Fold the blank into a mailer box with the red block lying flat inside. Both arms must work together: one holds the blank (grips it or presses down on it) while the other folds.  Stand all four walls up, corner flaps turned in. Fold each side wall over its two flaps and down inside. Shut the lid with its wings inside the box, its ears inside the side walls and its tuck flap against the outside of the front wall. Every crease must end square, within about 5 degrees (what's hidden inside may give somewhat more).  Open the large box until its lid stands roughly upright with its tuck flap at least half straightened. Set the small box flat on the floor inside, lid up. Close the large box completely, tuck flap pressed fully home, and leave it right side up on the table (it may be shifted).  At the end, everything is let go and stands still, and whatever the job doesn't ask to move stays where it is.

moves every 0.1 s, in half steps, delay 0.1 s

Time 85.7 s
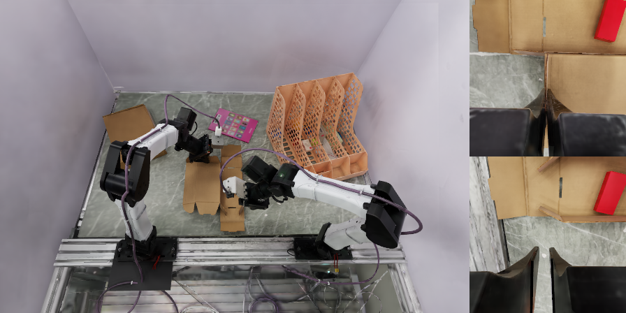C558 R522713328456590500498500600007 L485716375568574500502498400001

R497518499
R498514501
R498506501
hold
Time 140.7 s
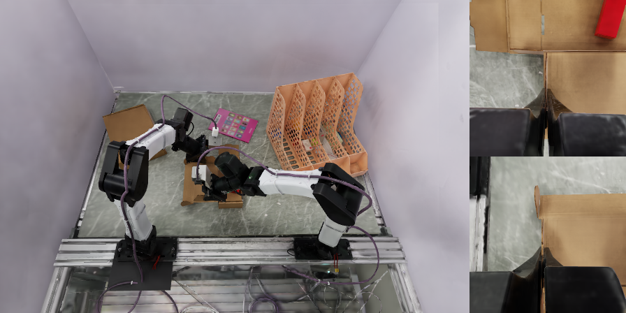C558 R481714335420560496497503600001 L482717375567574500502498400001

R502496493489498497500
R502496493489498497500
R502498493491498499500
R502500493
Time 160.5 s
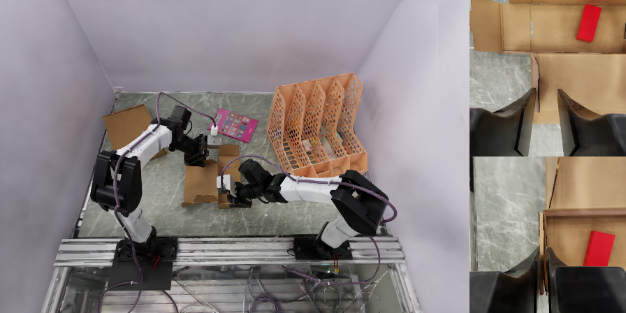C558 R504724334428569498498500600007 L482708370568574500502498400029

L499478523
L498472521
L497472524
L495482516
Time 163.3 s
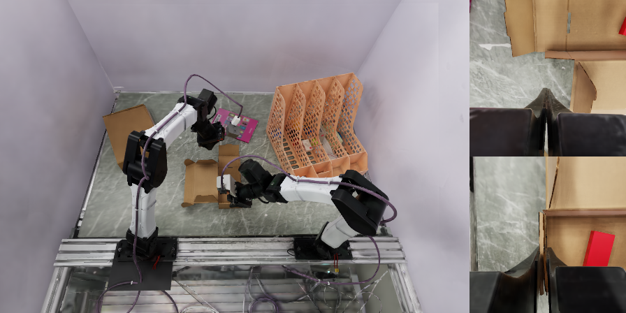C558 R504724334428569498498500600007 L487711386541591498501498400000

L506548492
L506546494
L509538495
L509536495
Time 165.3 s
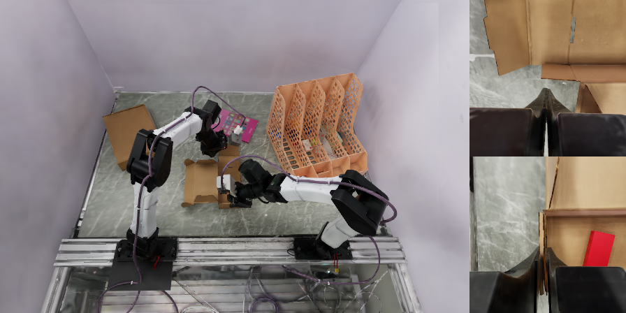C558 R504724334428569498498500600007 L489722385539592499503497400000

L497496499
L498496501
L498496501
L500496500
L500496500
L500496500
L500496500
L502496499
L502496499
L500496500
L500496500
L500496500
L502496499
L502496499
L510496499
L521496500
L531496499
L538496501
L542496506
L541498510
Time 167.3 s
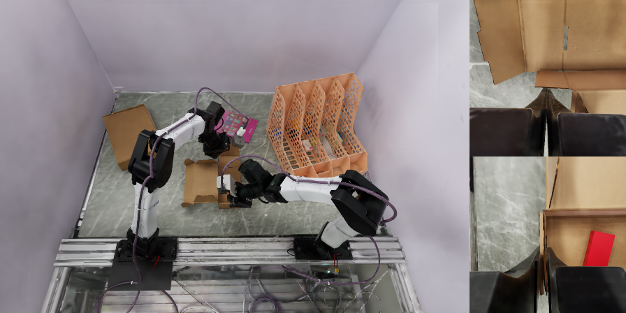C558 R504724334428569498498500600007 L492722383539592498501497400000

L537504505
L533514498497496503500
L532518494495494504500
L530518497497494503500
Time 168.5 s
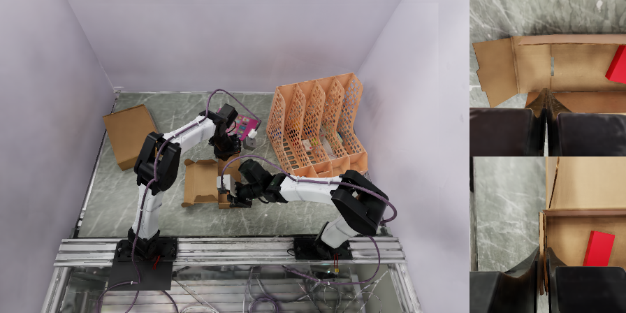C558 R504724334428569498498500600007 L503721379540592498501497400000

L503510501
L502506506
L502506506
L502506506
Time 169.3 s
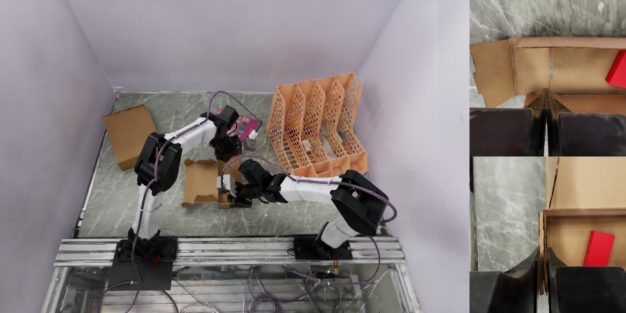C558 R504724334428569498498500600007 L503722379540592499503497400000

L501504497
L499504498
L499504498
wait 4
L504500507
L509496516
L514494523
L518490530
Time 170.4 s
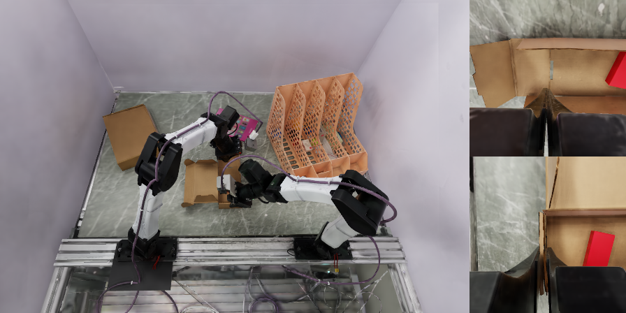C558 R504724334428569498498500600007 L504722379540592499503497400000

L525478526
L531468519
L538462513
L540462508
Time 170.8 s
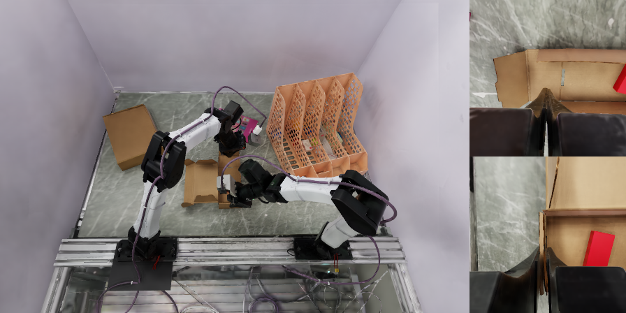C558 R504724334428569498498500600007 L508719384540591500503499400000

L540474502495500504500
L537486499495498506500
L532496494494498506500
L519500494494498506500
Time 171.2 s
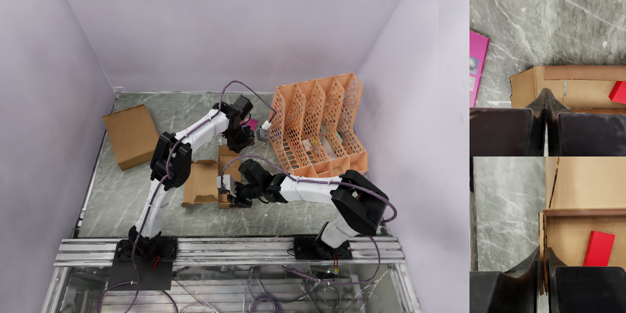C558 R504724334428569498498500600007 L516715386541591500502500400000

L516498497495498504500
L513496500
L516494503
L520494502
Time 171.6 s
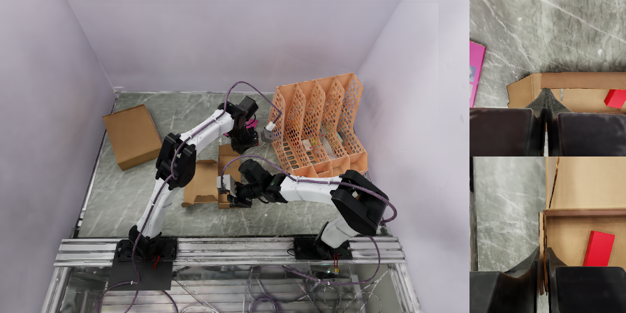C558 R504724334428569498498500600007 L519715385540592499502498400000

L519494500
L517496501
L515496500
L509496501
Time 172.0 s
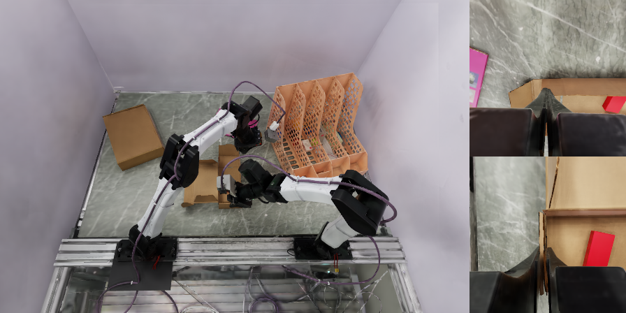C558 R504724334428569498498500600007 L522715385540592499502498400000

hold
L501496502
L499496504
L501496504
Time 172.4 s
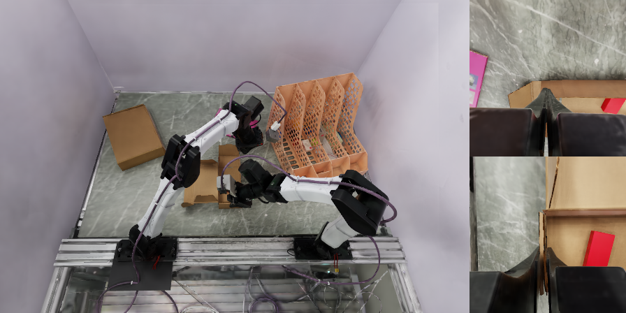C558 R504724334428569498498500600007 L523715385539592498502497400000

hold
hold
hold
hold
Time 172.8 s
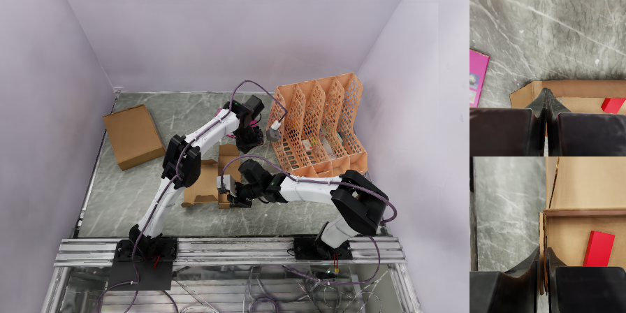C558 R504724334428569498498500600007 L523714385539592498503497400000

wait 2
L503508501
L506518500
L508526499
L513536500
L510542499
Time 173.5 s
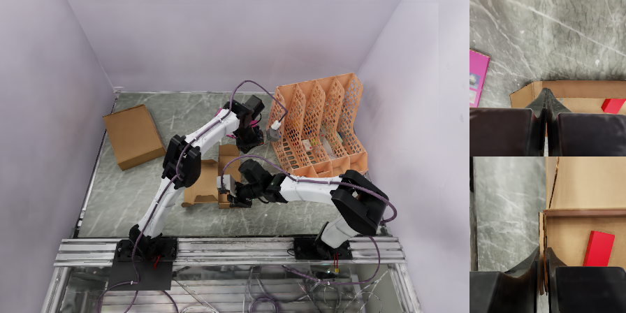C558 R504724334428569498498500600007 L523715385539592499503497400000

L506544498
L504542499
L502540499
L500530500
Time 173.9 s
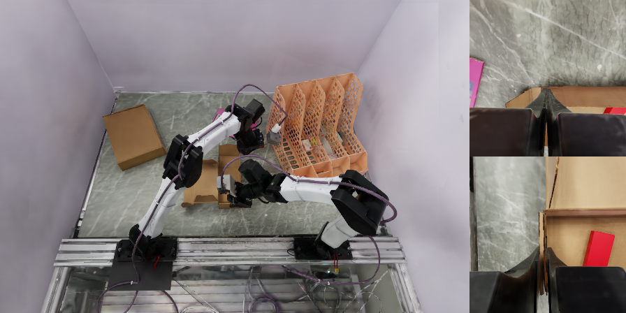C558 R504724334428569498498500600007 L524719385539592498503497400000

L498524501
L490514501
L482508502
L475506500
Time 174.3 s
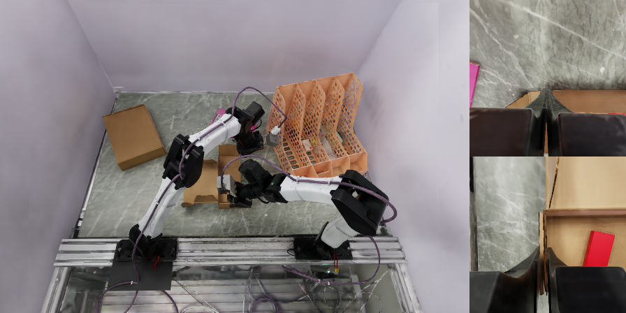C558 R504724334428569498498500600007 L523722384538592497503496400000

L471496503
L471480509506500494500
L469468516510500493500
L468460512512502490500
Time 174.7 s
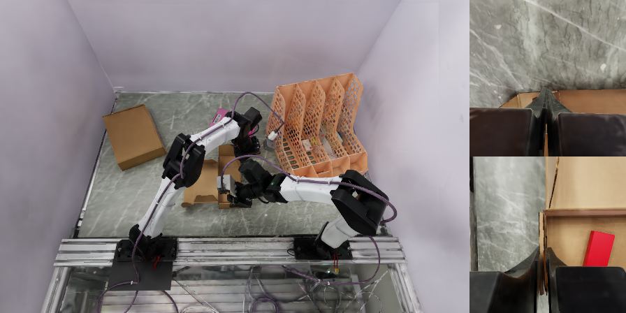C558 R504724334428569498498500600007 L520728382535594494504492400000

L469458510512504490500
L471460503512504490500
L473464502512504490500
L480468502510504491500
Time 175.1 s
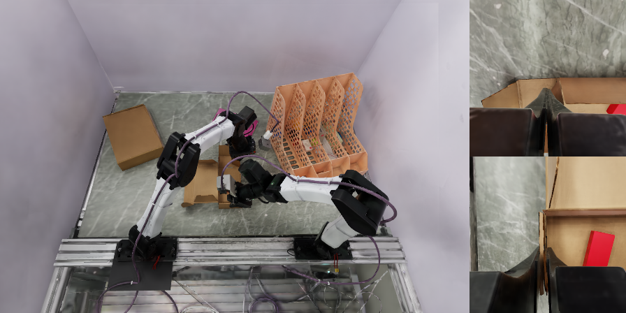C558 R504724334428569498498500600007 L515726382535593495505493400000

L486468502510504491500
L492470501510504491500
L491472499508504491500
L492470494508504491500
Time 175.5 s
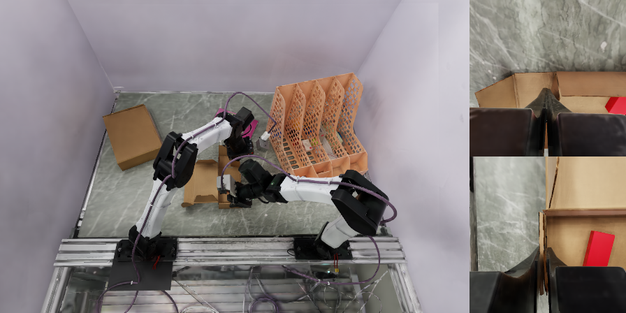C558 R504724334428569498498500600007 L513726380535593495504493400000

L494468494510504491500
L494468494510504491500
L497468499510504491500
L501468504510504491500
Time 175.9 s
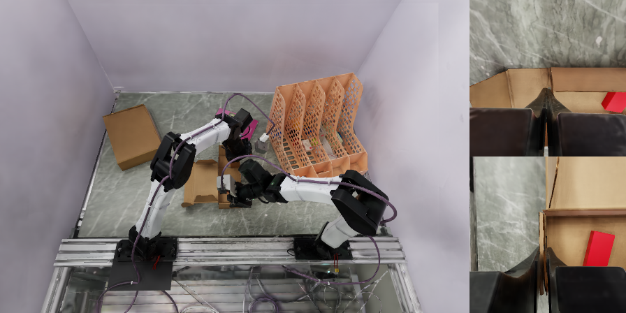C558 R504724334428569498498500600007 L512726379535593495504493400000

L501472504508504491500
L499474503506504494500
L499474503506504494500
L499476503506504494500
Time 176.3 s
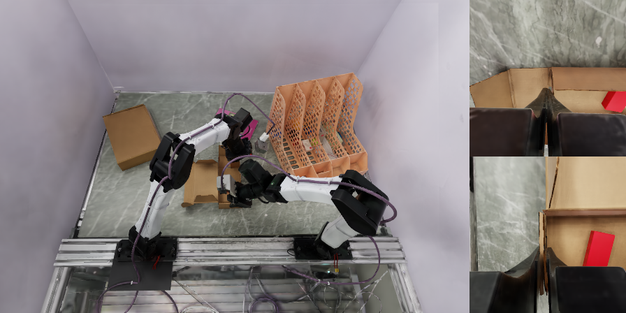C558 R504724334428569498498500600007 L512726379536593496504494400000

L499480503505502494500
L501492502
hold
L498508501
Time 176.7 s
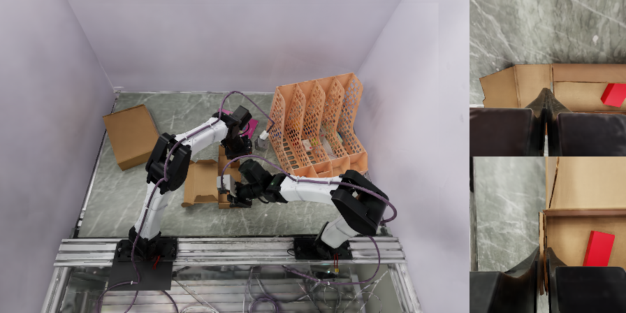C558 R504724334428569498498500600007 L513721379539592499502498400000

L497508499
L497508499
L499508498
L501508497
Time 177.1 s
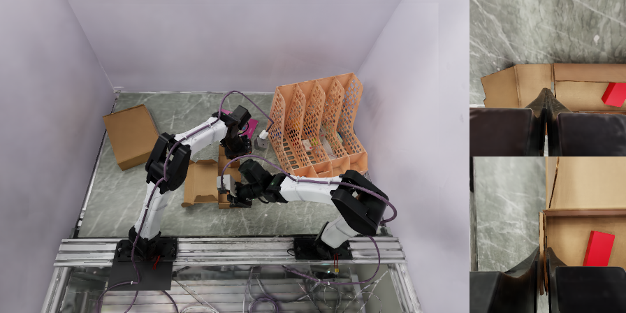C558 R504724334428569498498500600007 L512721380539592499503498400000

L499508498
L499508498
L499508498
L499508498
L499508498
L499506498
L499506498
L499506498
L499506498
L499506498
L499504498
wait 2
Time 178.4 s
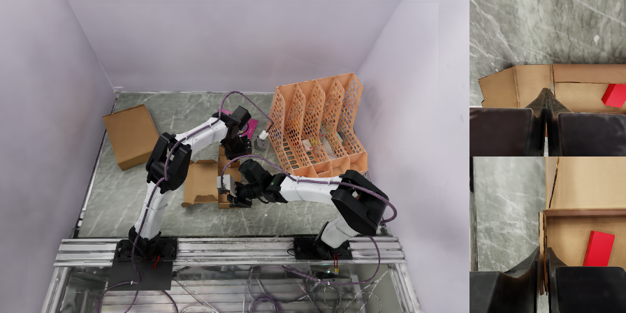C558 R504724334428569498498500600007 L512722380539592498503497400000

L497496509
L491494519
L489490531
L487482540
L485466545505502490500
L479456540505502482500
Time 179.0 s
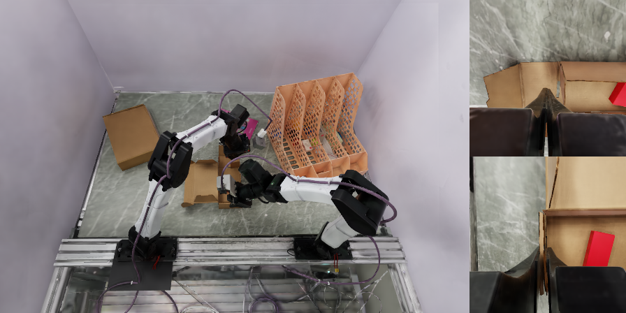C558 R504724334428569498498500600007 L511723383538592498504496400000

L476450537505504475500
L475442539505504471500
L484442536507506475500
L497442530509506481500
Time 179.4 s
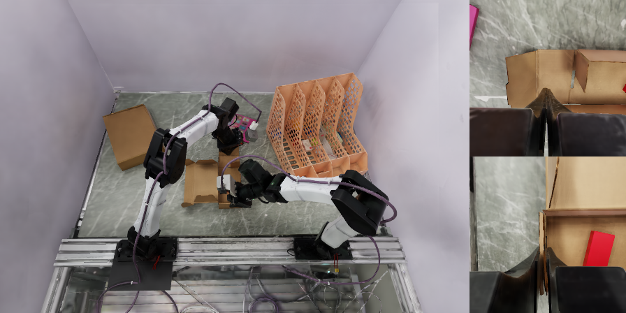C558 R504724334428569498498500600007 L505722388545589497506493400000

L506442525510506486500
L511442522510506491500
L505450522508506491500
L498460521506504494500
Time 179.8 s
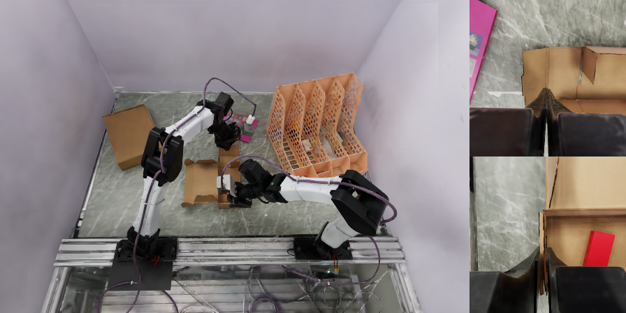C558 R504724334428569498498500600007 L505718392550587498504495400000

L495472518503504497500
L496482514
L501484508
L501486504
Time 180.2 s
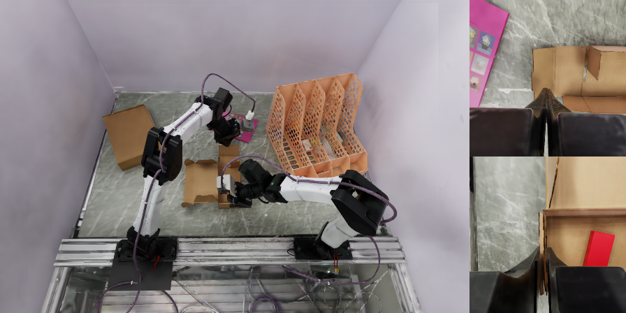C558 R504724334428569498498500600007 L504716394551586499504496400000

L501482504
L502482506
L502482508
L501488504
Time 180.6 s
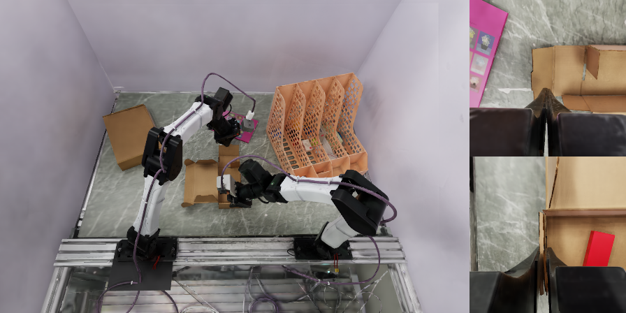C558 R504724334428569498498500600007 L504715394550586498503496400000

L501494502
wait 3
L480500490499498504500
L462500480499500511500
L446502469499500515500
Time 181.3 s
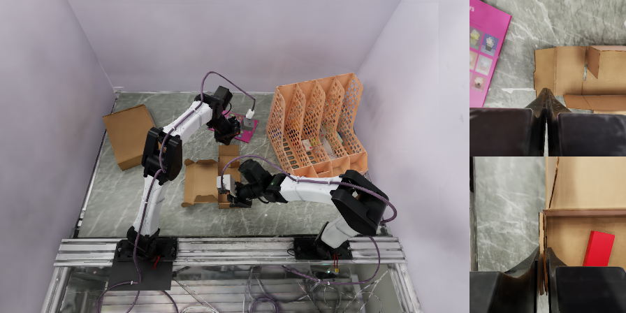C558 R504724334428569498498500600007 L504714394551586498502497400000

L436494464502500518500
L432480465507500521500
L431470467509500522500
L443480474510500518500
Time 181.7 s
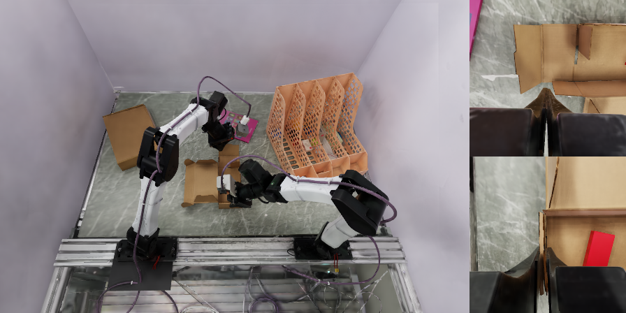C558 R504724334428569498498500600007 L498717390546589494502492400000

L452496475508500512500
L461510477507498510500
L466514479507498508500
L479512494510498505500
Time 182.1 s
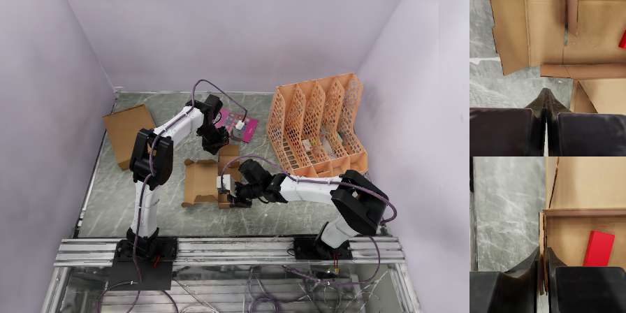C558 R504724334428569498498500600007 L491718384541591493502492400000

L487508504513500502500
L491504511513500502500
L490502509513500502500
L492502509513498502500
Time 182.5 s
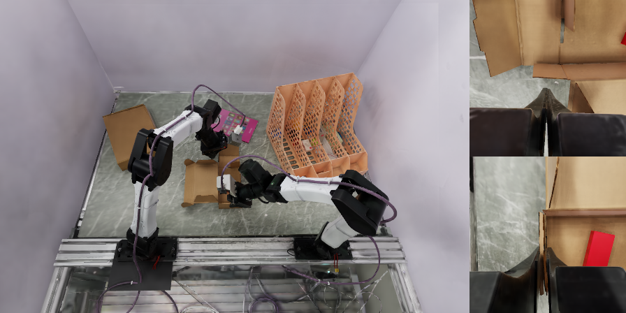C558 R504724334428569498498500600007 L490721383540591493502492400000

L492506507511498503500
L491504505509498503500
L494496508511498503500
L496494508509498503500
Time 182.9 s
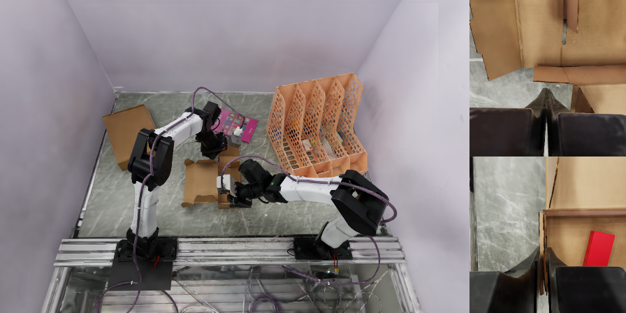C558 R504724334428569498498500600007 L490724383541591494502493400000

L495492504509498503500
L493492504508498504500
L492492502508498504500
L492492502508498504500
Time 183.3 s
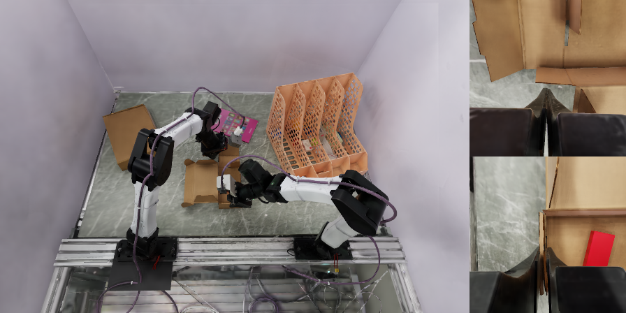C558 R504724334428569498498500600007 L490724383541591495502494400000

L492492502508498504500
L494490502508498504500
L497488503507498502500
L499490503
